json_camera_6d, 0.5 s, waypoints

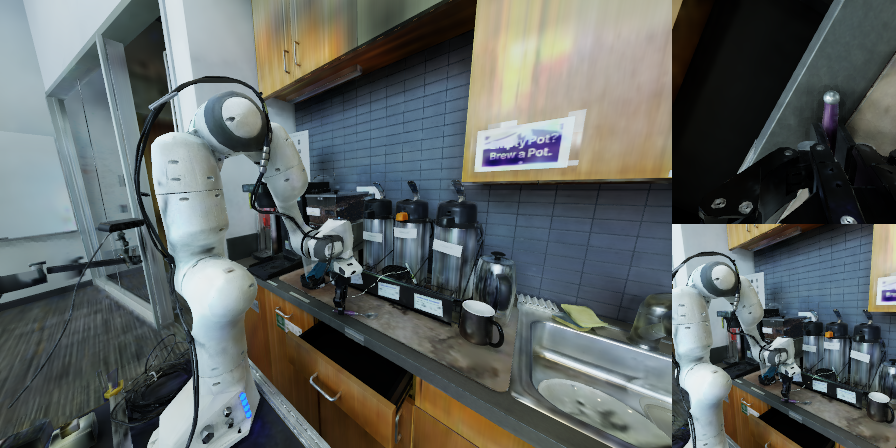R 21 318 778, 4 98 21, 25 -21 94, 13. Camera 625, -2 -98 -19
{"arm": {"position": [0.021, 0.318, 0.778], "rotation": [-0.967, -0.019, 0.254, 0.252, -0.212, 0.944], "gripper": 0.013}}

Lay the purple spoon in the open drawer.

{"arm": {"position": [0.013, 0.293, 0.752], "rotation": [-0.961, -0.026, 0.276, 0.276, -0.198, 0.941], "gripper": 0.000}}
